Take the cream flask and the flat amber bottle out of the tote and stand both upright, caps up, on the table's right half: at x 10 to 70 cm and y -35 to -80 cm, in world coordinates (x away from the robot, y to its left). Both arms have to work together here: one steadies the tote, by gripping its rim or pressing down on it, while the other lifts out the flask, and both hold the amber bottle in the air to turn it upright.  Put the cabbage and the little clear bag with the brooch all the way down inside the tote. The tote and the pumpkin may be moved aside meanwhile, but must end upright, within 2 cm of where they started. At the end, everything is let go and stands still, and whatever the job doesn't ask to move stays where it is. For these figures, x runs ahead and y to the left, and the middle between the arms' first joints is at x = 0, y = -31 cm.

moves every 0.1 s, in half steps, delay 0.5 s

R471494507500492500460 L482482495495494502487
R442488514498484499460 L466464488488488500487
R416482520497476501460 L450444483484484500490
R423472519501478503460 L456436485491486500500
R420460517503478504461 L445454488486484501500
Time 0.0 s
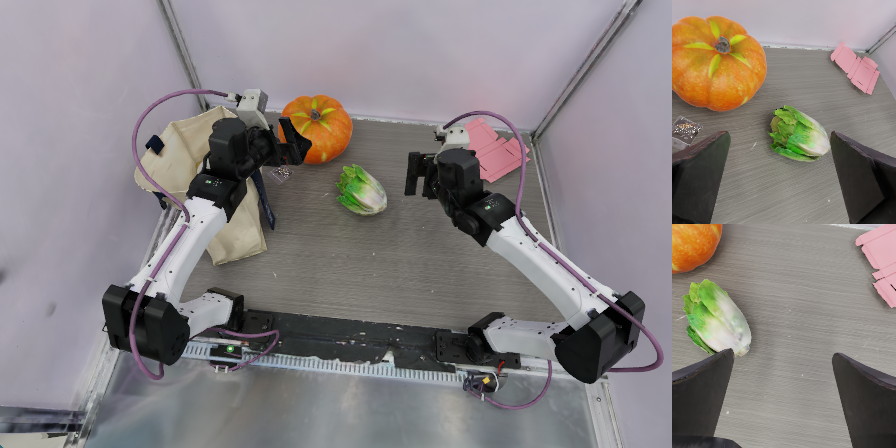C561 R558667377496543590600497505088 L477654389548522585584461462088

R418456516504478505475 L436484487478482502500
R401452521504474505500 L420490488473478503500
R419462514503478504500 L439488491480484503500
R421464511503478502500 L446496490478488502500
R417462509503476502500 L444506489477488501500
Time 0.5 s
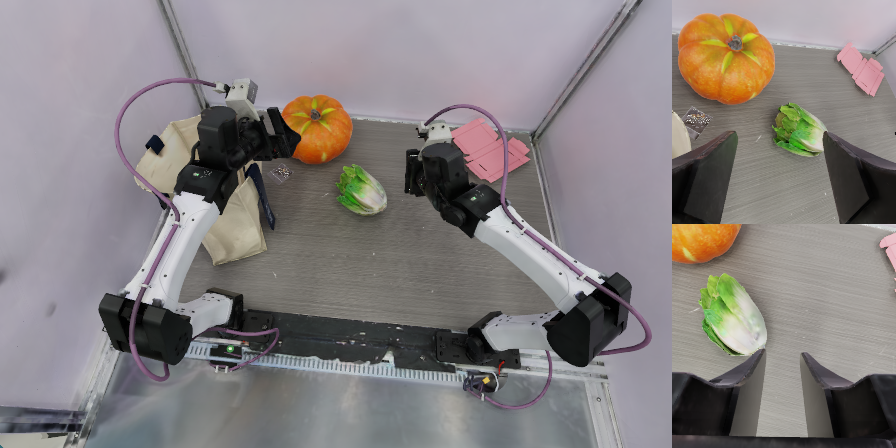C561 R549669379489547588599497514020 L472649388543527586586460469075

R402456512505474503500 L431506492474486502500
R419462510504478505500 L445500492480490503500
R419466505504478505500 L451500489482492504500
R417466502504478505500 L450504488479492504500
R401456502506474506500 L433506488476490505500
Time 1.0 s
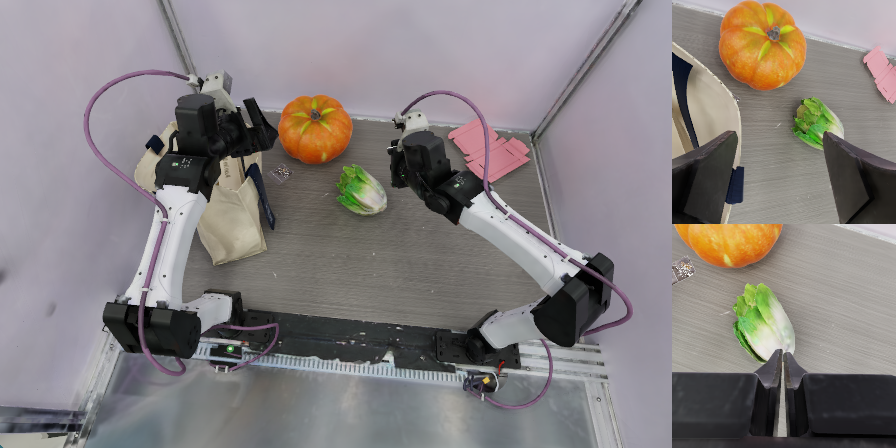C561 R535665382478547585597498526003 L459648387530539587590459487075

R418462500506478506500 L445502492481492505500
R417466497505478503500 L449504490481492505500
R416468494505478503500 L452504487478494506500
R399460496506474506500 L440502489478490506500
R417466493506478506500 L448498491483492506500
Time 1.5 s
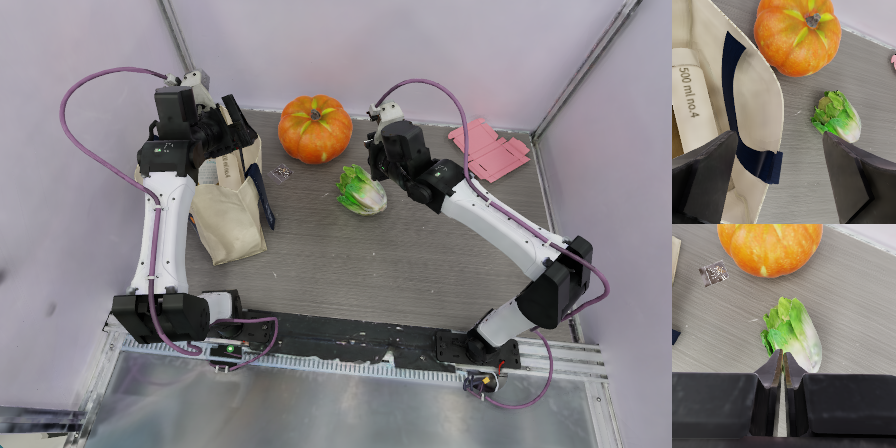C561 R521662385468547582593498537003 L446650386520552583591459504075

R419472489506478506500 L446506486480492507500
R416470487506478506500 L442506481477490508500
R399462487507476508500 L425504483476486510500
R415466489507480508500 L437504486480488507500
R417472484506478506500 L465502485487496507500
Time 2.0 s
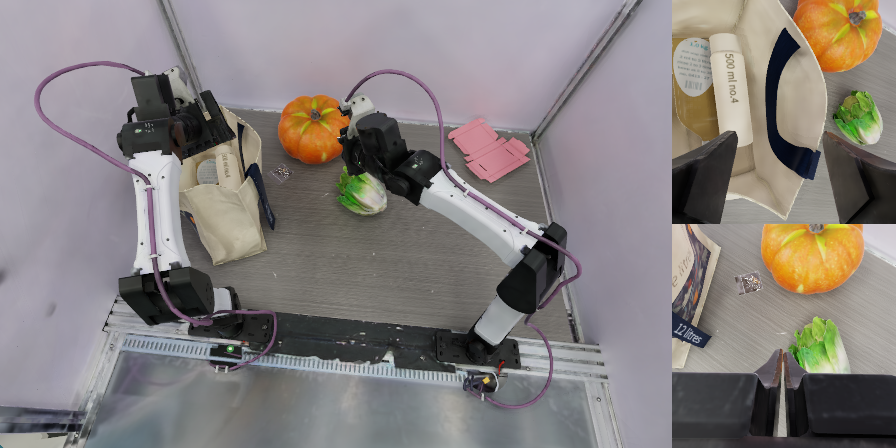C561 R505659385456545578587499549003 L434653386511564576591463518075

R418472479506478506500 L489498487494500503500
R400462479510474508500 L499490490
R417468477508478507500 L497486494
R418472470506476506500 L497486496
R421474465506476506500 L497484496
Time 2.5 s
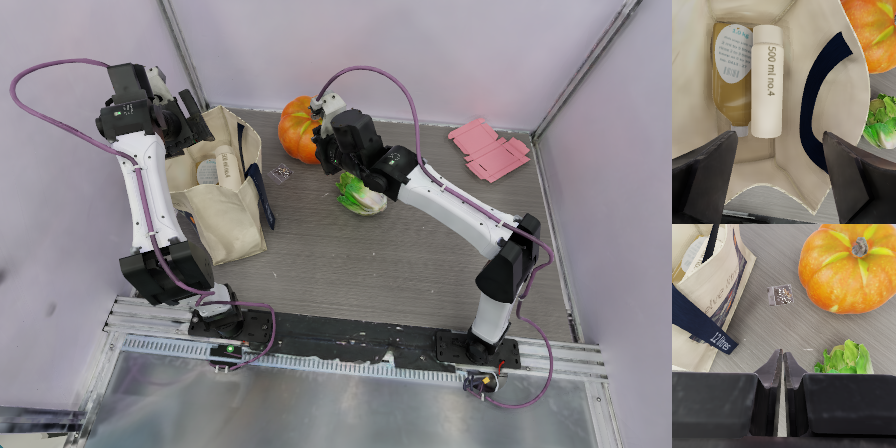C561 R491658384447544572580500559003 L422655385503574567590469530075

R409466463507474508500 L497486498
R424470464505478507500 L497488498
R421478461505476507500 L497494498
R420484458506476506500
R414482457509474509500
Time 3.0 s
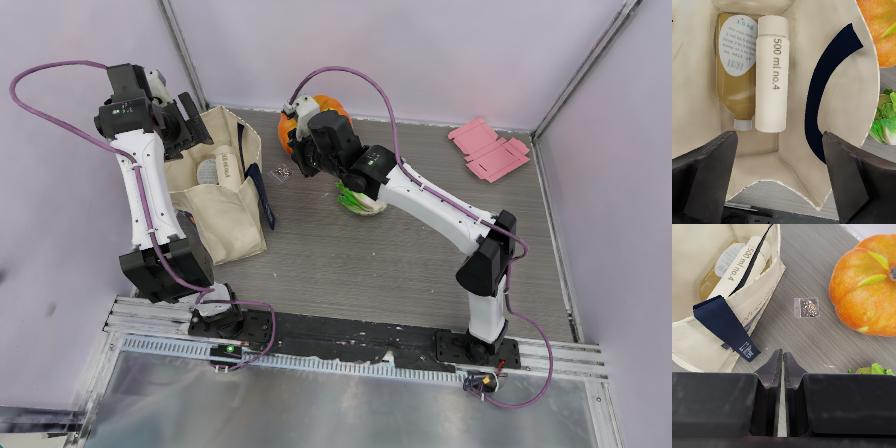C561 R477657381438542566573500568003 L422656384503576565590470531075

R425482458507478508500
R432486462507480508500
R439478473508482511500
R445474479508484511500
R448476478508486511500
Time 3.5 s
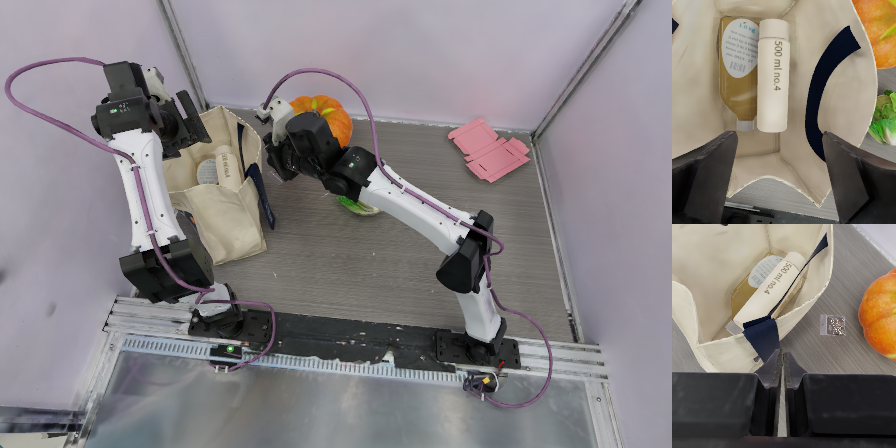C561 R463655376429539559564500577003 L422654384502575566591471530075

R453476478508488511500
R460476478507488508500
R463472480506490510500
R464468482508490511500
R469474482507490508500
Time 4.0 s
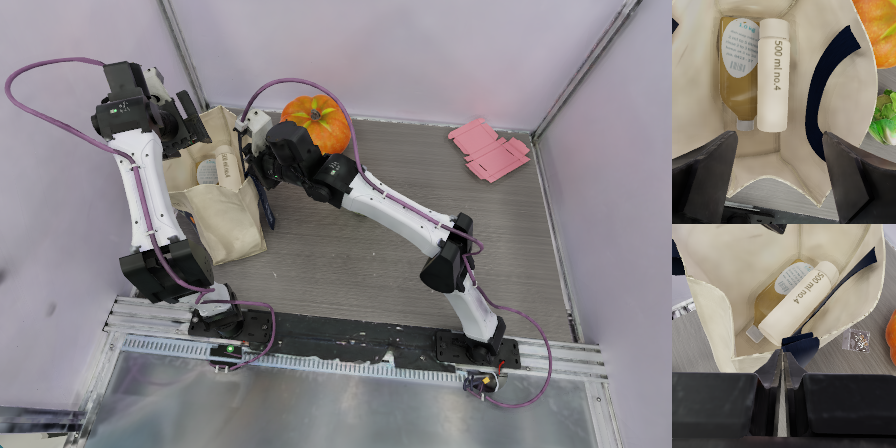C561 R453658371423538552556500583003 L422654384502575566591471530075

R467478482505490507500
R471478482505492507500
R477480483503492506500
R485482485504494505500
R487480486503494506500
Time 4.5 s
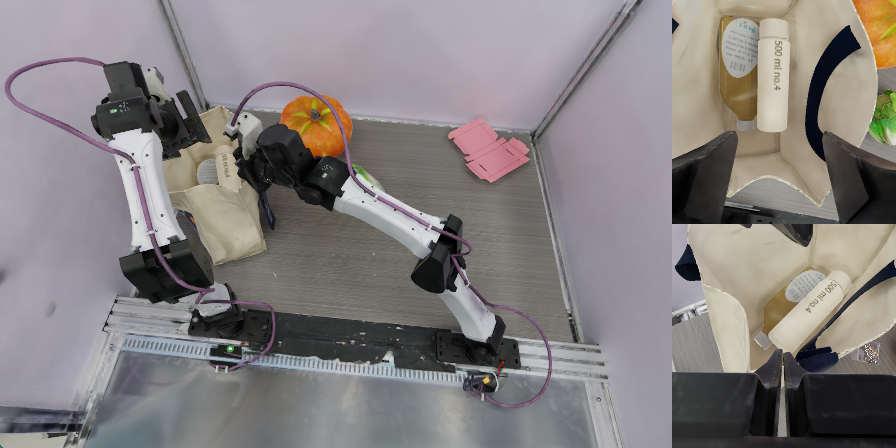C561 R448658370421536549553500585003 L422654384502575566591471530075

R487480486503496506500
R487480486503496506500
R488480489503496506500
R490480492503496506500
R494482499504498505500
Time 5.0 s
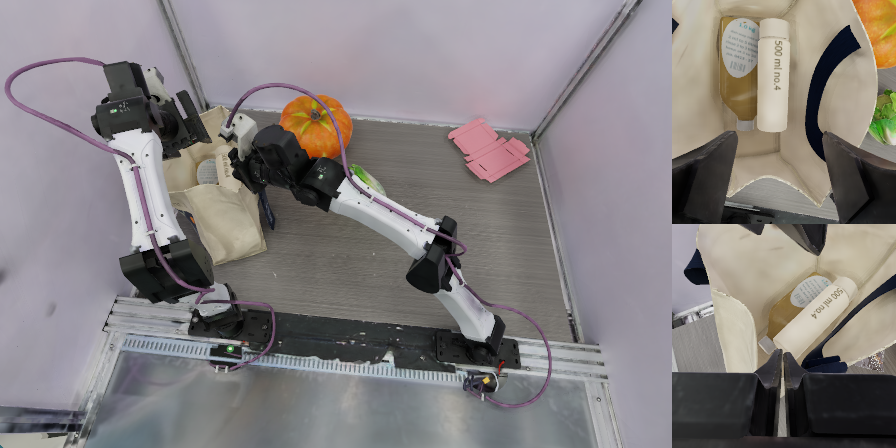C561 R446658369419535548551500586003 L422654384502575566591471530075

R496482503
R498486503
R498498503
R499510502
R501514503
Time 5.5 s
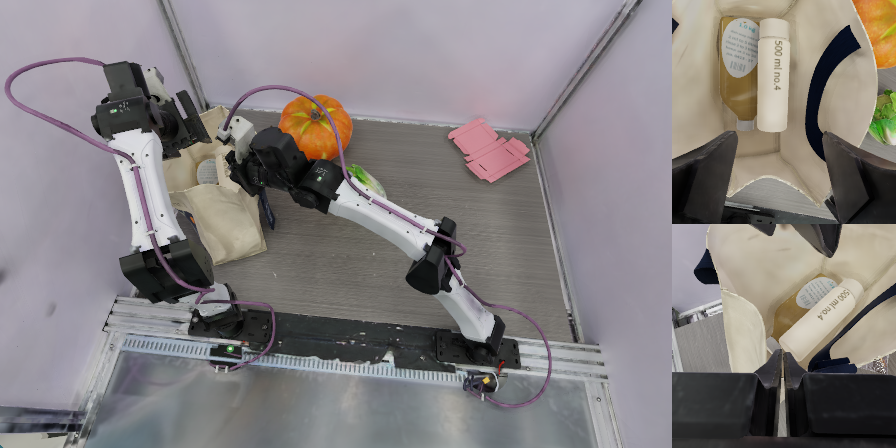C561 R445658367418534546549500587003 L422654384502575566591471530075

R501512503
R502510501
R502508501
R503504499
R503504499
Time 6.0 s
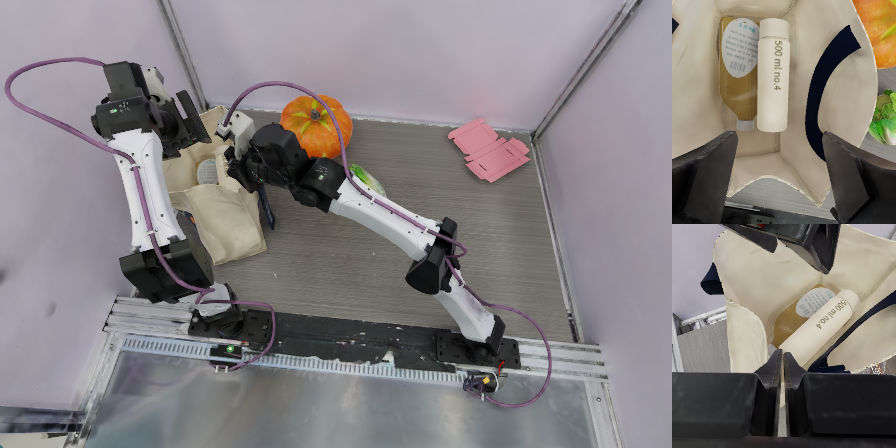C561 R444654367417531547549499587003 L422654384502575566591471530075

R503504499
R503504499
R503504499
R503504499
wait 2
R503494499
R503492499
R503492499
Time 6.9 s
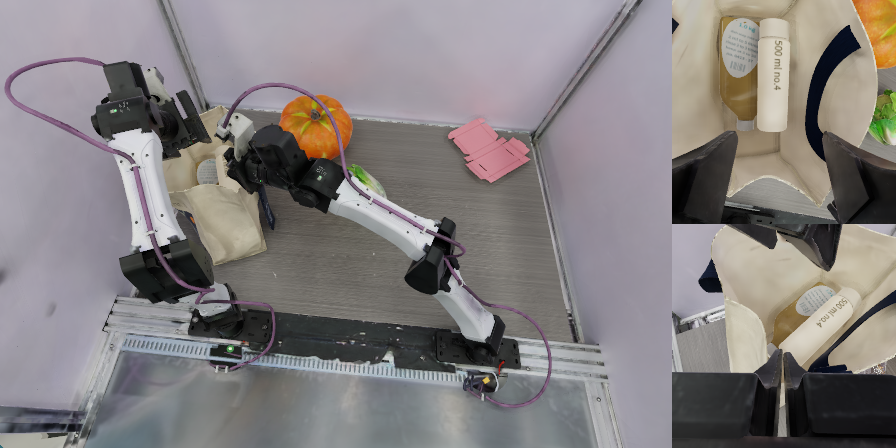C561 R444655367417531546549499587003 L422654384502575566591471530075

R502498501 L506528510495504497500
R502506501 L510556519487506495500
R502510501 L516584529480508491500
R502496501 L515588527480508491500
R502476501504500509500 L519604527476510486500
R504470500504500509500 L521606523477512487500
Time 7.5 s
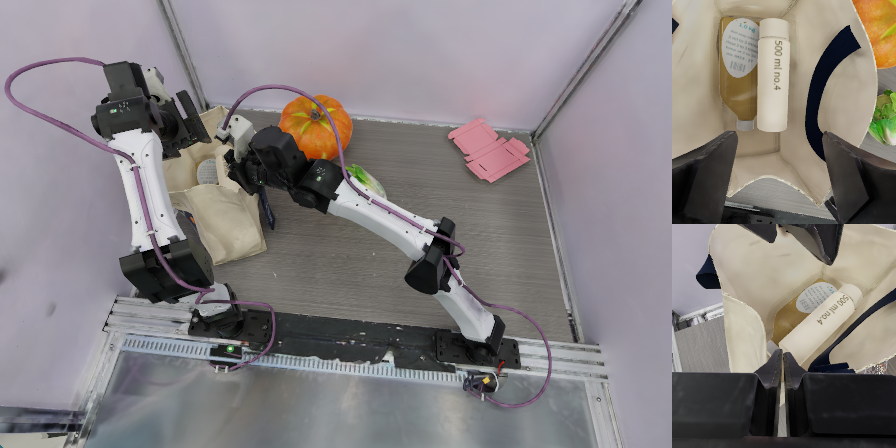C561 R444657367418533546549499587003 L422654384502575566591471530075

R504478500504500509500 L526612524477514485500
R506478501502502508500 L525596521480514487500
R506482501503502506500 L525600512481514485500
R506486501 L526598503483516486500
R506488501 L528602495481516485500
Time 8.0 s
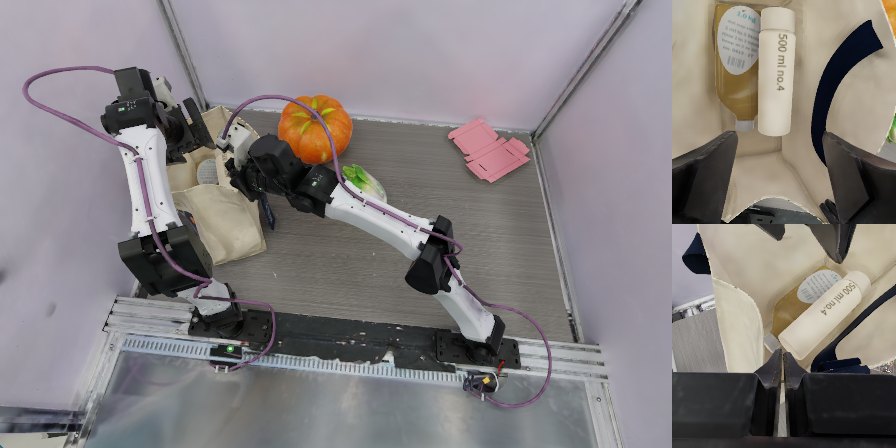C561 R443664367419536546549499587003 L422664386505580560590470532075

R507488499 L524586497484514487500
R507490499 L522576494486512488500
R508492498 L521566491488512489500
R508494498 L519564486488512489500
R508496498 L519562486488510489500
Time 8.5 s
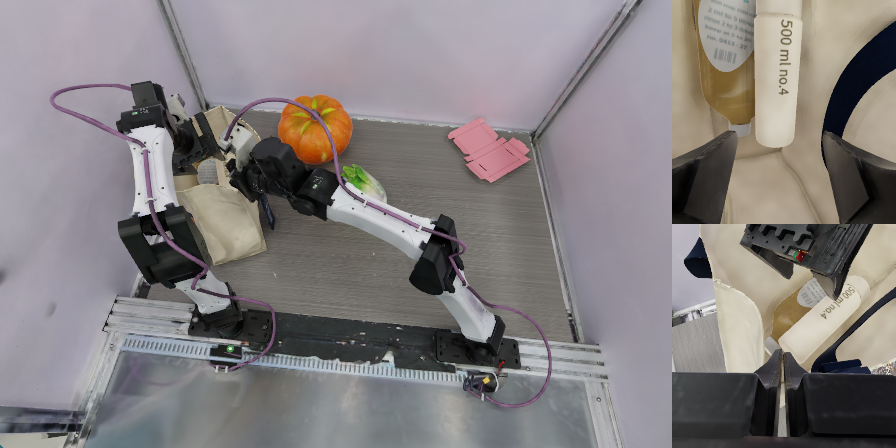C561 R443664367418533546549499587003 L424678388513585551589467531075

R508496498 L518560485488510489500
R508496498 L519556486489508491500
R508496498 L517548486490508492500
R508502498 L516542488490506492500
R508506498 L515536490490506492500
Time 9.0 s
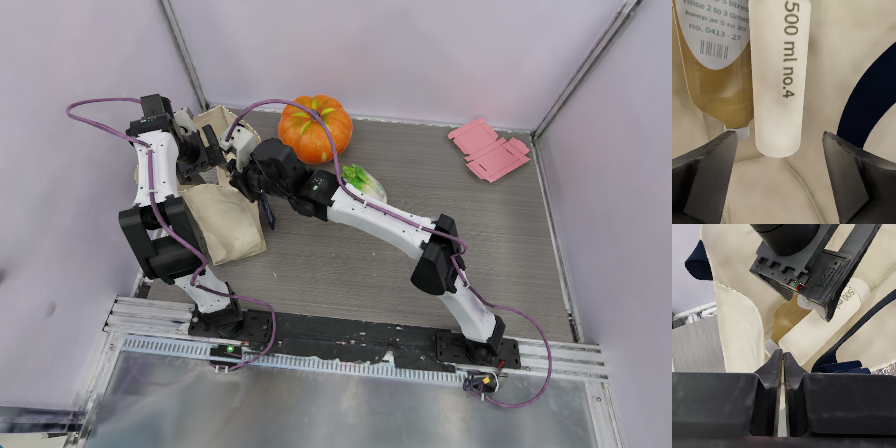C561 R443664368417531546549499587003 L425687388519587547589465529075

R507512499 L515532490490506492500
R504516500 L514532487490506492500
R504516500 L514532487490506492500
R504516500 L513530489491504495500
R504516500 L509520491493504496500
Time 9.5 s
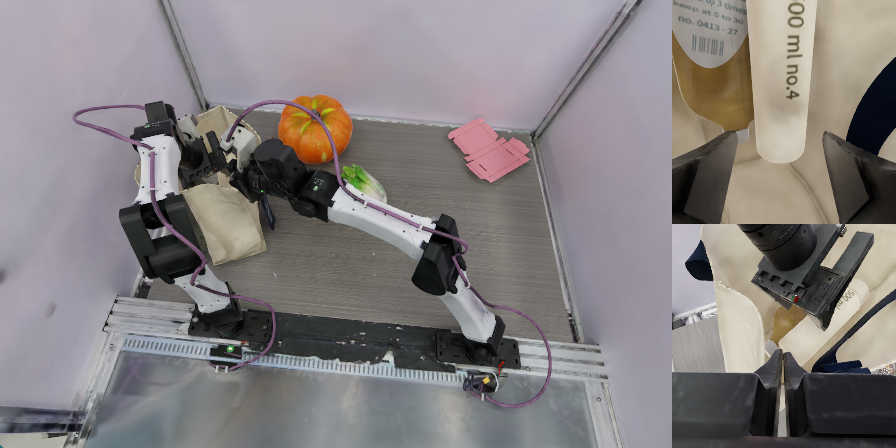C561 R443664367417531546549499587003 L426691387521587545589464528075

R504516500 L506508497
R504516500496500495500 L500500500
R504516500496500495500
R504516500
R504516500
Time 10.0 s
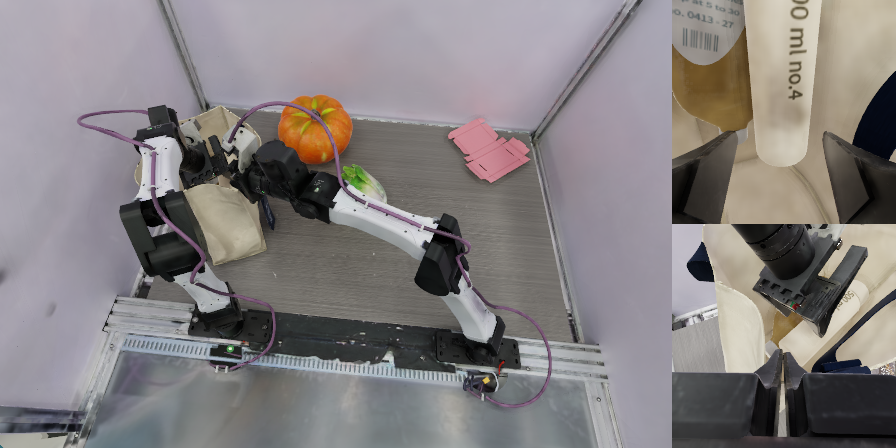C561 R443664367417529547549499587003 L427695386524588542589463528075

R504516500
R504516500
R504516500
R504514500
R504514500
R503514499
R503514499
R503514499
R503512499 L505512507
R503512499 L508526514
R500512500 L508526514
R500510500 L511534517
R500510500 L512536516503498499500
R500510500 L511536517
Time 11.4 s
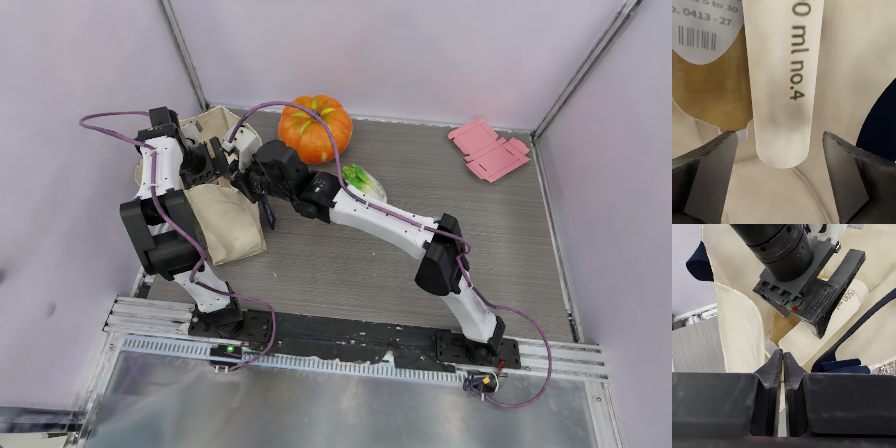C561 R444664367417530547549499587003 L428695385525588541589463527075

R500510500 L508530514
R500510500 L507524516
R498510499 L508522514
R499510502 L509524512
R499510502 L508528511
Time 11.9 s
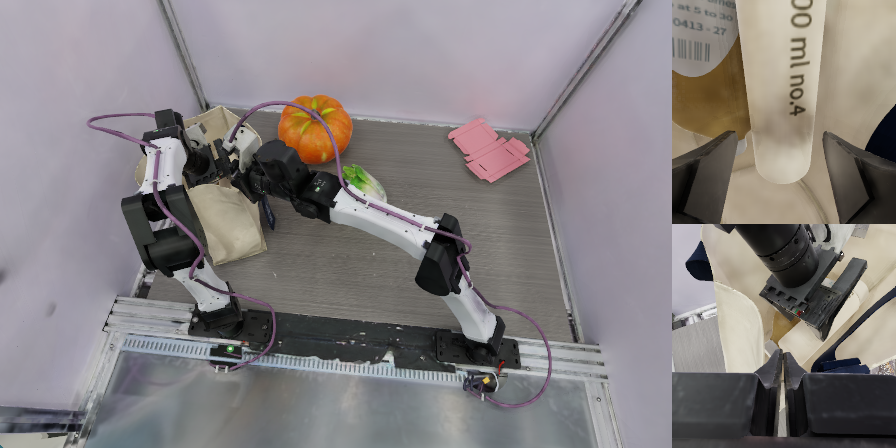C561 R444664367417530547549500587003 L429699387525588540589462526075

R499510502 L508528511
R497510501 L506524510
R497510501 L505518507500498500491
R497510501 L504514505500498500491
R497508501 L503510502500498500493
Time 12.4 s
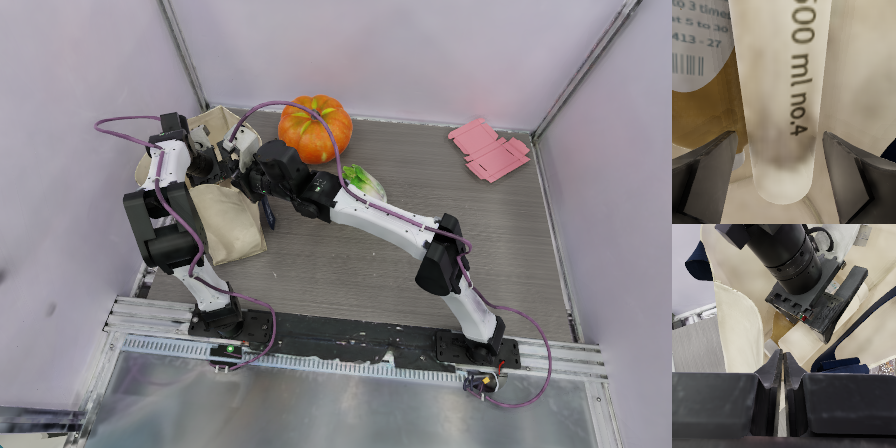C561 R444664367417530547549500587003 L430703389526587541589462526075

R497508501 L503510502
R497510501 L503508502
R497510501 L503508502
R497510501 L504508500
R497510501 L503506499
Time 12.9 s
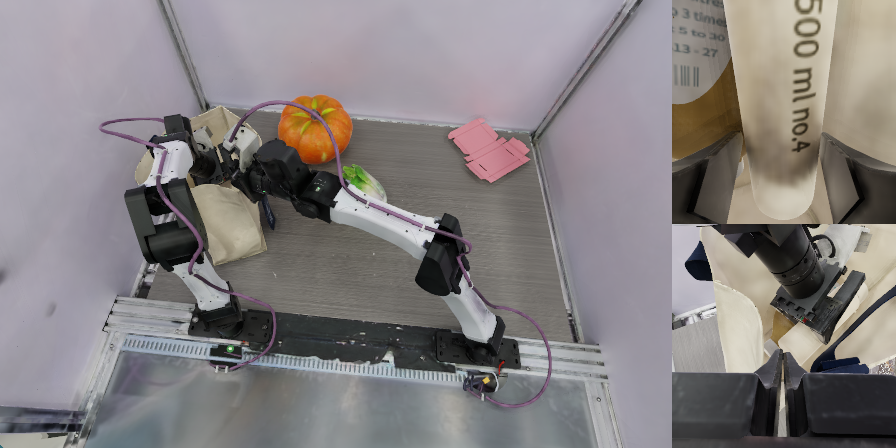C561 R444664367417530547549500587003 L430705390526587541589462526066

R497510501 L500504500500498500460
R497510501 L497500501500498500460
R497510501 L497500501500498500460
R497508501 L497500501499498502460
R497508501 L497500501499500502460
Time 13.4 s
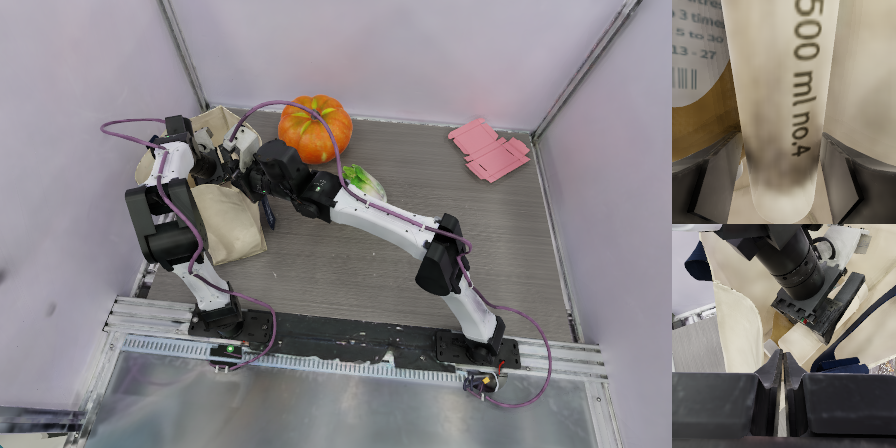C561 R444664367417530547549500587003 L431706390526587541588461526066

R497508501
R497508501
R497510501
R497510501
R497508501
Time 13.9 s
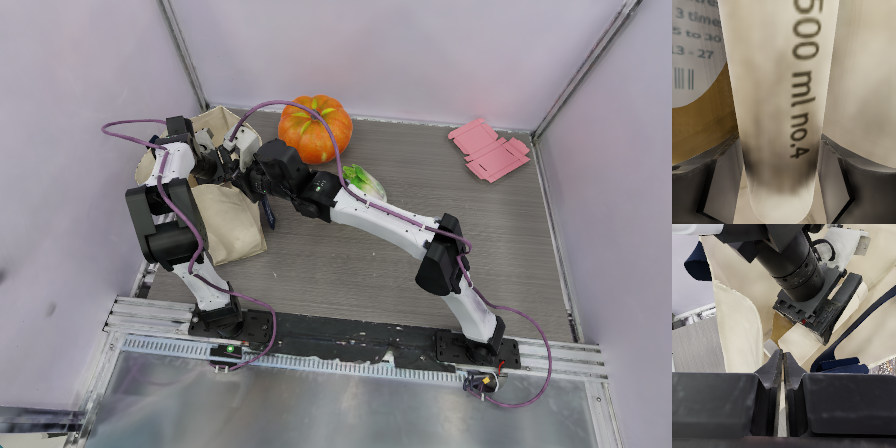C561 R444664368417530547549500587003 L431706391526587541588461526059

R497508501
R497508501
R497508501
R496508500 L495486493
R496508500 L492474486
R497508501 L488460480
R496508500 L487448474
R497508498 L481426480509504505490
R497508498 L472408489519508511490
R496508500 L478384502533510518490
R497508498 L487366511542514523490
R497508498 L502360513545514523490
R496508500 L510362515543512522490
R497508498 L519370515540510518490
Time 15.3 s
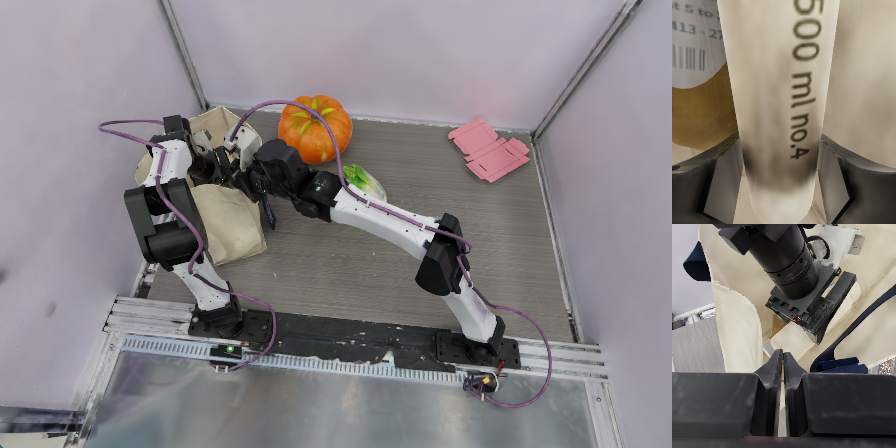C561 R444664368417530547549500587003 L429705387525590536589464528059

R496508500 L523372515540508515490
R496508500 L517370523541506513490
R496508500 L509364530541504513490
R496508500 L501358535542502514490
R496508500 L499356534542500514490
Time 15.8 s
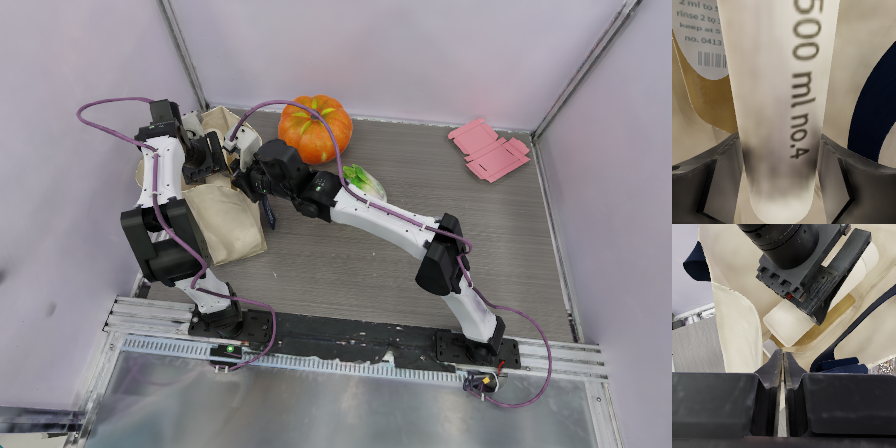C561 R444664368417530547549500587003 L427689388516586549594471519059

R497508498 L500364530541500513490
R496508500 L497366514537498516490
R496508500 L493364501536496518490
R496508500 L489360491535494519490
R496508500 L491380491531496515490
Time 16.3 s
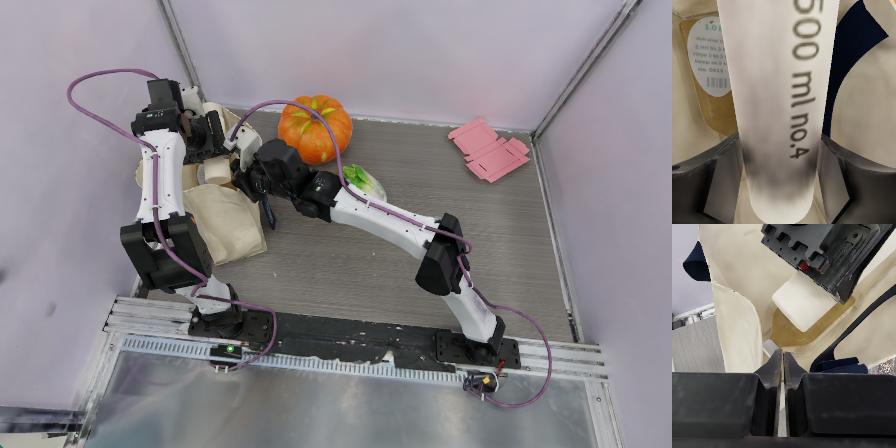C561 R444664368417530547549500587002 L428672393511579561597477512059

R503484495 L486360476533492523490
R509460491 L481342464535488528490
R509460491 L486360467532490525490
R534438492502502501500 L473368471541488525490
R558416494502504505500 L459392475546488524490
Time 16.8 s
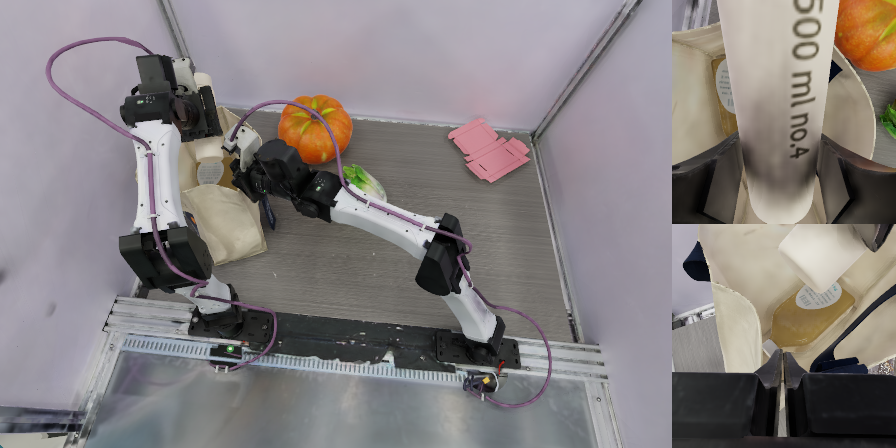C561 R444664368417530547549500587002 L427656396502571571598485512059

R578400495501506510500 L460416478549488523490
R585388495502506513500 L464426487557490520490
R576370503506508522500 L466430495562490521490
R543368505511504529500 L475426509556494515490
R537360503514504533540 L485422515557498513490
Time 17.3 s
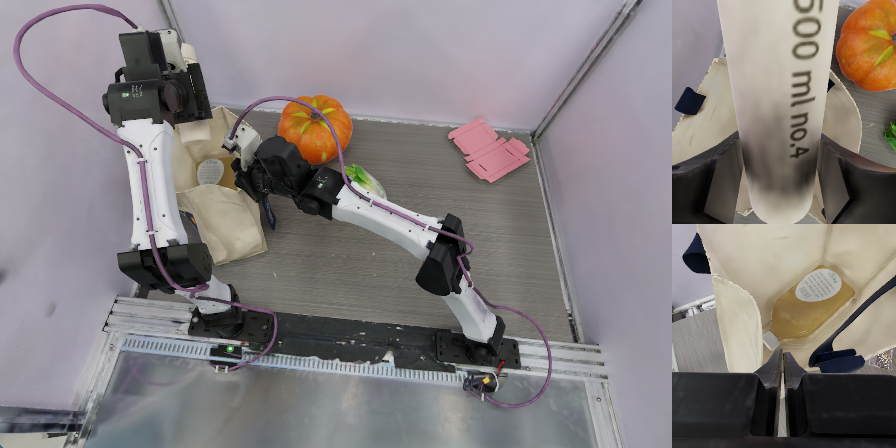C561 R447663366419535546550500587002 L424638392491562578598494516059

R542360503515504536540 L497420517559502512490
R551358499514504533540 L507432508559504512490
R538362498516504534540 L508426502553504511490
R542352503516504537538 L530412503551514508490
R546358500516506537524 L554406505551522503490
